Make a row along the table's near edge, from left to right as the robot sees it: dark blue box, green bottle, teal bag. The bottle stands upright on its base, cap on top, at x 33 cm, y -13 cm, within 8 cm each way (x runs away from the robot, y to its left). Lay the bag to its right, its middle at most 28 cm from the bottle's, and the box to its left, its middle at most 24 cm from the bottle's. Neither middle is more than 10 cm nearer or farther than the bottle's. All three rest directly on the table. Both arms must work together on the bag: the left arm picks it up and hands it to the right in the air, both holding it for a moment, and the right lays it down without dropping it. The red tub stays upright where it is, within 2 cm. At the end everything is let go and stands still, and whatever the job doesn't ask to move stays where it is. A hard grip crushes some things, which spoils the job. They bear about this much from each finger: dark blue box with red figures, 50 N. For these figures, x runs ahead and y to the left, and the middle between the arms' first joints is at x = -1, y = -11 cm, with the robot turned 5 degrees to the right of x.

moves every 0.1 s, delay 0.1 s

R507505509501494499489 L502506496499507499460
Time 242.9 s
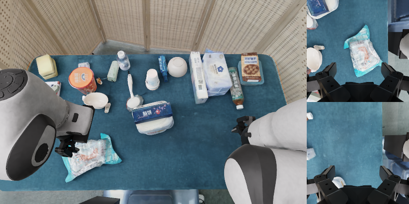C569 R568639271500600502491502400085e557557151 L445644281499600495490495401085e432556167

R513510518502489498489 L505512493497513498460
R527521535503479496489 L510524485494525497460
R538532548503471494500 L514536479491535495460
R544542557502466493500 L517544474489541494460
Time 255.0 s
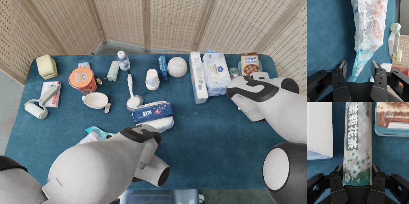C569 R614706341497595531600502501049e578575246 L455707289432557546453418531046e463560234

R500500500500500500490 L500500500
R497515506 L502500498
R498516503 L501500497
R499490493500501500490 L500499497
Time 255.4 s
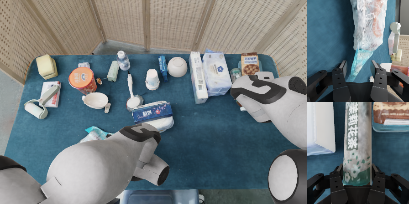C569 R614704339496595529600504500049e578571242 L455707290432557547452418531046e463560235

R498464484500502500490 L500498496
R498459484 L498498497
R496463482 L496497497
R494473481 L493497498
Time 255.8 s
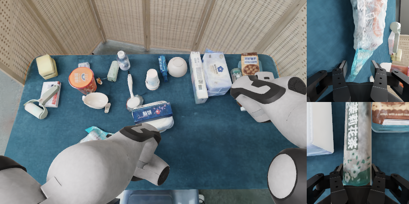C569 R615704340497595530600503500049e578572243 L455707290432557547452418531046e463560235

R492482482 L490497499
R493472470494503502490 L487498500499499501500
R494457458491506505490 L485498500
R495441448489508506490 L483498500
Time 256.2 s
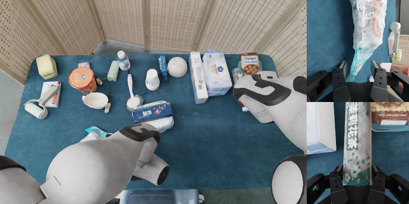C569 R615699338496595530600504500049e577569240 L455707290432557547452418531046e463560235

R495431444489509507490 L483499500498499500500
R488429441488510508490 L483499499
R482433440486511509490 L483500499
R469443442482513511490 L486499498
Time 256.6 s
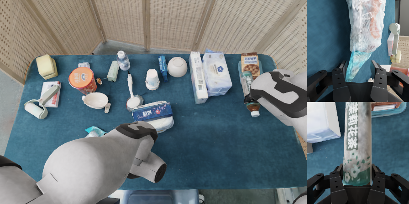C569 R615682324490598518599512490049e574559226 L452707292431557546452418530046e462560235

R459452445479515513490 L488498497
R445466451476517514490 L489498496
R437477457474519515490 L490498496
R431488465472519515490 L490498496498500501460
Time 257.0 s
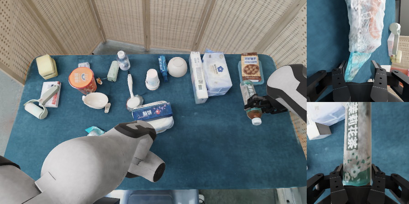C569 R603669309475597500593524472049e571553215 L451707292432557546452418530046e461560236

R427494472471520516490 L490498496498500501460
R423497478471521518490 L490498496498499501460
R422499481471521518490 L494497497498500500472
R423501483470521519490 L498498497498500499484
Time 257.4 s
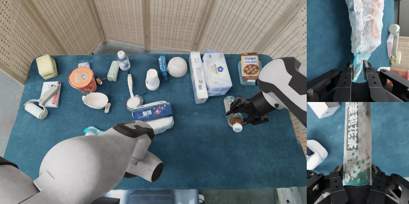C569 R581667300457588480581527447049e569553215 L449707292431556546453417531016e461560236

R424501484470521519490 L499500495499500499485
R424501484470521519490 L500501495499499499485
R424500483469520519490 L501501495499499499486
R423499481469520519490 L502501496
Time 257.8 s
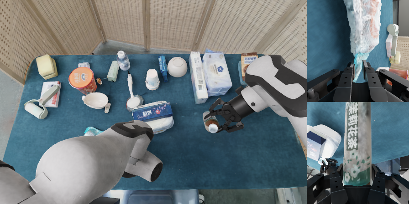C569 R558668295436570469562524425049e568556221 L448706292431556545454417531014e460560235

R422499479469520519490 L502501497
R431499478472518517490 L502494497500499500490
R440498479475515515490 L502487497
R456496482481511511490 L502470497502499503490
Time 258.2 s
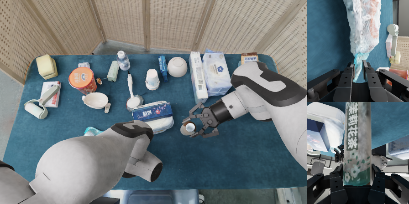C569 R536670291418547467543511410049e568558227 L448706292431556545454417531014e460559235

R468493486485508508490 L502454497504499505490
R481491490490505505490 L502441498505499507490
R489490492493504503490 L504432498506499509488
R493490494494502502490 L503428498506500510489
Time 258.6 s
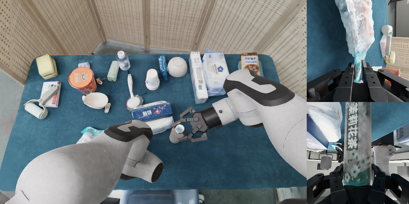C569 R527671289413538469535504407049e567559229 L448698292429553546455415529011e456556229

R494491494495502502490 L503426497506500511489
R494491493495502502490 L502427495506500511490
R494491493496501502490 L502428494506500511490
R495492494497501502490 L502446494504500509490
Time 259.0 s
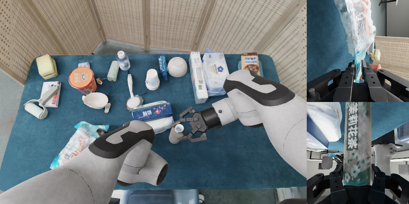C569 R527670289412537469534502406049e567559229 L448680293425545549462411524011e450551217

R497494495 L502464493502500506490
R498495497 L501479492500499505490
R499496498 L501487492500499505490
R500497498 L502489493500499505490
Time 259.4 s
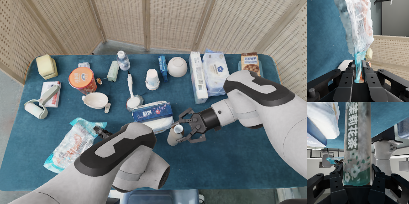C569 R526669288412534468534500406049e567559229 L448672293425542551464409522011e445549210

R500498499 L503489494500499505490
L504490496500499504490
L503492499
L503494502
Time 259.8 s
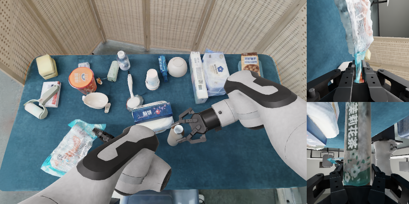C569 R526668287412535469534500406049e567558227 L448670291423539551468408522011e445549210

R500502501 L501496503
R500502501 L500497503
R500502501
R500502501
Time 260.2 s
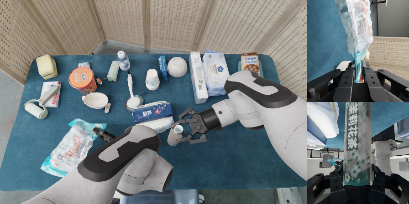C569 R526668287412535469533500406049e567558227 L449669291423538550468408522011e445549209

R500502501
R500502501 L498501500
R500502501 L498501500
R500502501 L498501500
R500502501 L499501500
R500502501
R500502501
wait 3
R490501497 L500493501499495498490
R480501493 L500484503498490497490
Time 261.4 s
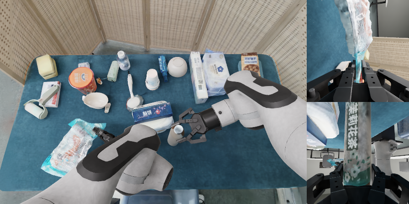C569 R526668287412535469533500406049e567558227 L449669291422538550468408521011e445549209

R460500485 L501466507497481496490
R445500478499499500490 L502451511496474495490
R440502474 L503442514496470494490
R443504472 L504440515496468493490
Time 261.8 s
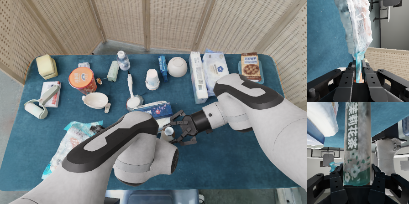C569 R515670285411533469533500406049e564558227 L448660291416543532460410518011e444549208

R464509479 L504445515496467493490
R484513486 L504451514496466493490
R499512494 L505461515497466494490
R505511499 L507470516497466495490
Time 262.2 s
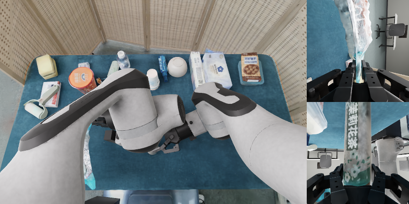C569 R502674279412534467535498406049e560558226 L448641293415552501448415505011e442549209

R505509500 L509479518497465495490
R505509500 L510484520497465496490
R505509500 L510487521498464496490
R505509500 L510487521499463497490
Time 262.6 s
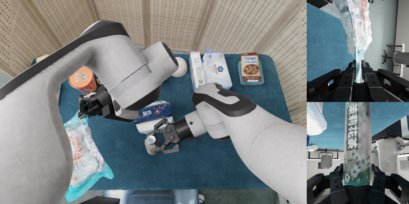C569 R502674279412534467534498406049e560558226 L449632295423560476440420492011e444550215

R505509500502500501536 L510487521501463497490
R504509500502500501536 L509487521501463497490
R504509500502500500536 L509487521502463498490
R503508500501500500530 L509487520503463498490
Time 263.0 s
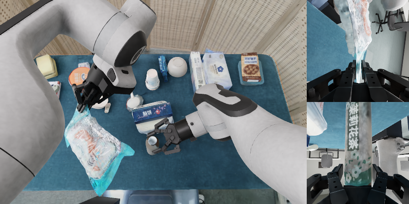C569 R502675279411534468534499406061e560558227 L451625298445566449440426469010e447553226

R501503500500499501518 L508487520503463499490
R499499500500499501506 L508488520503463499490
R507493504 L507490518502467500490
R516488508 L506493517501471501490
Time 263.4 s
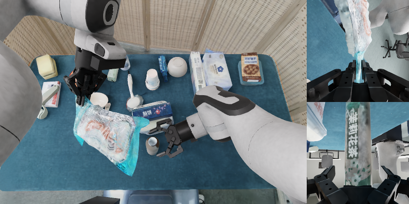C569 R503678278411534469533500406085e561559229 L452620302471572437449433446010e445555232

R533481514 L505497514500478502490
R548476517 L505501511499483504490
R552465516493503501500 L505504509498489505490
R549455513486507501500 L505506507497492505490
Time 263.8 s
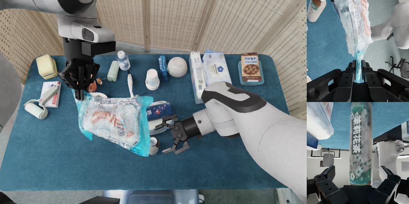C569 R511675283410532470532501405085e563559228 L453616304487575435458436435010e444556234

R531445504475513502500 L504507506497494505490
R515438496468517503500 L503508506497495505490
R501434491464520504500 L502508506497495505490
R494431489463523505500 L502507506497496505490
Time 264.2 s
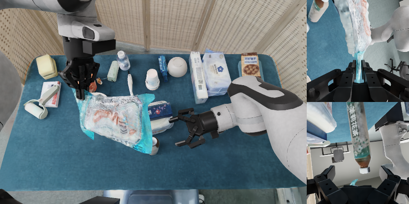C569 R521664287406524476520485403085e567558226 L453616304488575435460436434010e444556235

R492431485462524505500 L501505505498498503490
R493430483462525506500 L501503503
R494430482462526506500
R494430481462526506500 L500497499
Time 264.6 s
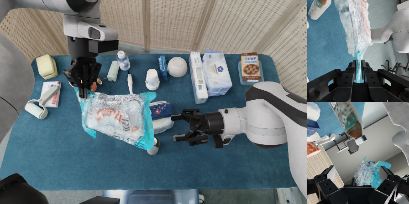C569 R519644288401511496498446416085e565552209 L454619306487572432465433435010e445558239

R495439481466523505500 L499496498
R495448481471521504500 L500497497
R496461482478516503500 L500499497
R496473484484511502500 L500500496
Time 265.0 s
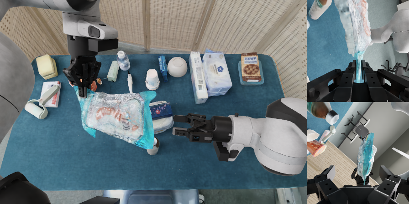C569 R518628287401507515485422439085e561548187 L454618307487572432465433435010e445558239

R496484487489507502500 L500500496
R497492490493504501500 L500500496
R497496492495502501500 L500500496
R497497494496501501500 L500500496
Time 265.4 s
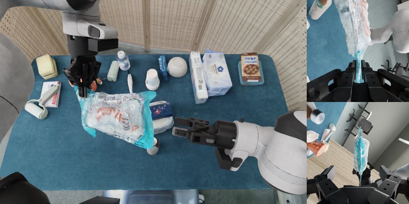C569 R518623284403508522482417448085e559549175 L454618307487573432465433434010e445558239

R497496494497501501500 L500501497
R497496495 L500502497
R498496494 L500502499
R498496495 L500502500
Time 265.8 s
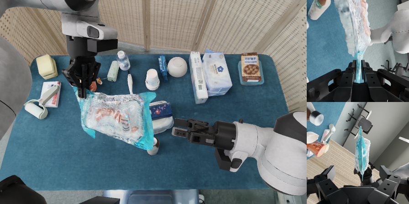C569 R518623284403507522482416450085e559550174 L454618306487572432465433435010e445558238

R499497496 L500502501
R500498498 L500501502
L500501502
L500500502
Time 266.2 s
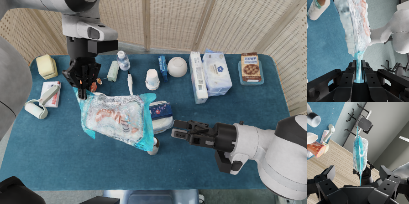C569 R517622283403508523482415450085e558550171 L454618305487572432465433435010e445557238

hold
hold
hold
hold
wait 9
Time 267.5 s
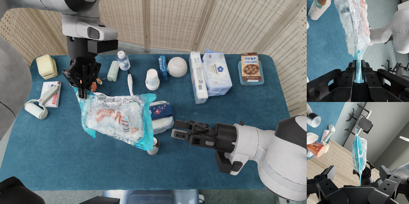C569 R518622283403508523482415450085e558550171 L454618306487573433465433434010e445557238

hold
hold
R500498501
R500498501
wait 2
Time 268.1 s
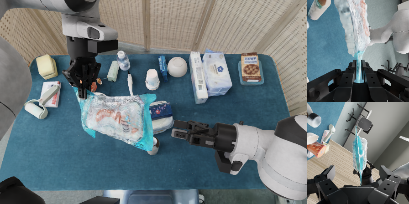C569 R518622283403508523482415451085e558550172 L454618306487573433465433434010e445557238

hold
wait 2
R490502501501498502500
R480503503502497503500
R463505506503496504500
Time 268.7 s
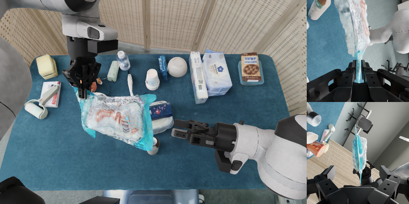C569 R518622283403507523482415450085e558550172 L454618306487573433465433434010e445557238

R448507508503496504500
R441506509502496503500
R441507510500497501500
R451505509
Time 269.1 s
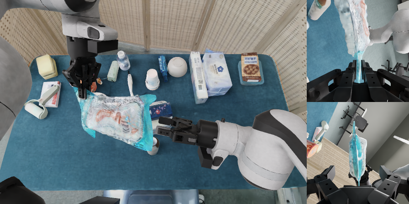C569 R504623285402500521488416447085e558549178 L454618306487573433465433434010e445557238

R460503508
R472502507
R480501505
R488502503500500498460
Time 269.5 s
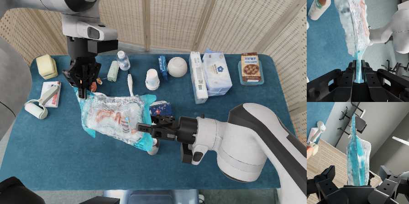C569 R493624288402500519490416447085e558549182 L454618306487573433465433434010e445557238

R492502502500500498460
R495502501500501498460
R495502500500501498460
R495502500500501498460
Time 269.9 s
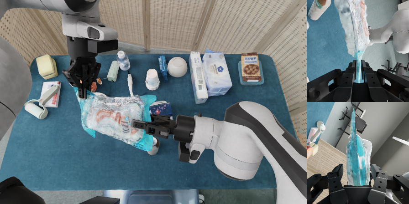C569 R491624288402500519490416447049e558548183 L454618306487573433465433434010e445557238

R495502499500500498460
R495500499500500499466
R496501499500500499466
R497500499500500499466 L501500498
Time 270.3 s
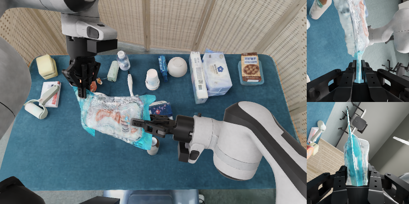C569 R491624289402501519489416447034e558548183 L453618306487573433465434434010e445557238

R497500499 L502500498
R498500499 L502500498
R498500499 L502500498
R498500499 L502500498
R498500499 L503500498
R498500499 L503500498
R498500499 L503500498
R498500499 L503500498
R498500499 L503500498
R498500499 L503500498
R498500499 L503500498
R498500499 L503500498
R498500499 L503500498
R498500499 L503500498
R498500499 L503500498
R498500499 L503500498
R498500499 L503500498499500500540
R498500499 L503500498499500500540
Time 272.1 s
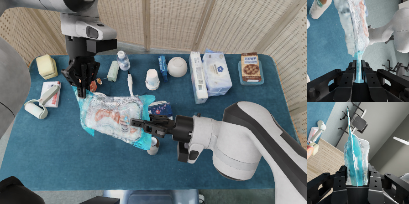C569 R491624289402501519489416446034e558548183 L453618306487573433465434434010e445557238

R498500499 L503500498499500500540
R499499499 L502500498499500500533
R501497499 L501500499499499500521
R502497500 L500501500499499500508
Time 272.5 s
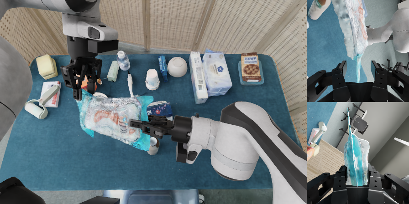C569 R490625288402502519488416447034e558548183 L454618306487573433464433435051e445557238

R502497500
R502497500
R502497500
R502497500
R502498500
R502498499
R502498499
R501498498 L501497504
R501498498 L502493508
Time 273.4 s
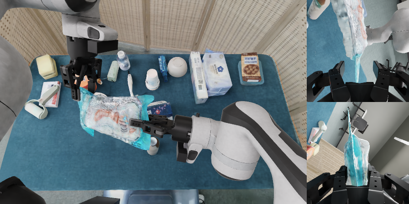C569 R490624289402502520488416447034e558548183 L453618306487573432465433435055e445557238

R501498498 L504485514
R501498498 L505480520
R513500497498499499490 L505476525
R526501495497499498490 L505475528
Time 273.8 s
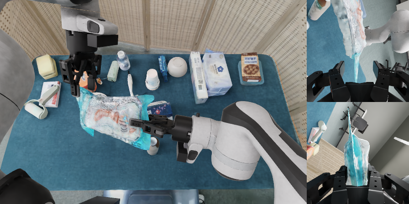C569 R490624289402501520488416447034e558548182 L454614308487572432465432435055e446559241

R550504492495499496490 L506476530
R570507489493499495490 L507477531501500500500
R582508487491499494490 L517491528506496500530
R586509485490499494490 L527504524511493501530
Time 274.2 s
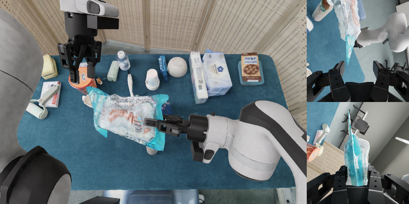C569 R504624288402505519486414451034e559549181 L456607314487572432466433434056e448564248

R584509484490499494490 L539524513517488502528
R581509486490498493490 L547538504521485503515
R580508489490497493490 L552548492523483503500
R581509491490497493490 L553551480523482503500
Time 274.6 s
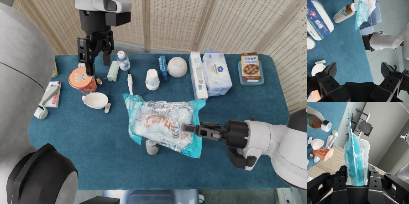C569 R530626284403512519481411459034e561549179 L467614323493582443475443421085e449564248

R582512493489497493490 L552551472523481502500
R584518495488496494490 L550550469524481502500
R581531496486496493490 L547552469524482501500
R579544497485495493490 L545554471524482502500
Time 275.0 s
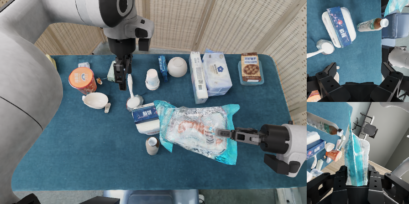C569 R554626280404520519475409467034e564549182 L484630322498593463493463407085e449557234

R564563499483495492490 L539558474522484502500
R551577499482494492490 L533561478521486503500
R531589500482493492490 L525564484519489503500
R517596500483493492490 L519566488518491504500
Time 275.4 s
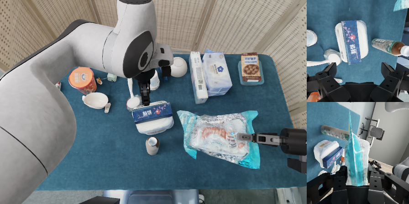C569 R572639278406529515468407481034e571550196 L498648318503598481511481402085e448553225

R507599500485493492490 L513558491515493504500
R500600499487493492490 L509550494513495504500
R498595499488493492490 L507536497510497504500
R498589499490493493490 L505526499508499503500
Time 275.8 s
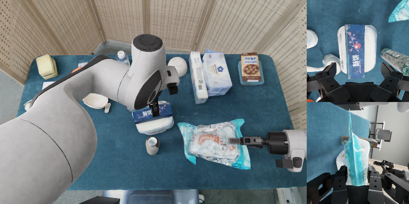C569 R574665278408537509462407496034e578554213 L503666316502600493521493403085e450553225

R500572500493493495490 L504514500506501503500
R501558502497494497490 L502507500506502502500
R502547503500495498490 L501502500505502502500
R503542504501496498490 L501500499505502502500
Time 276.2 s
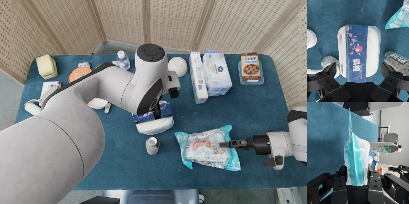C569 R573684277409542502458409503034e581560225 L504671316502600495523495403085e451554227

R502531504502497499490 L501501498505502502500
R501523504502498499490 L501501498505502502500
R500517504502498500490 L501500497504502502500
R500513504502498499490 L500499496502502501500
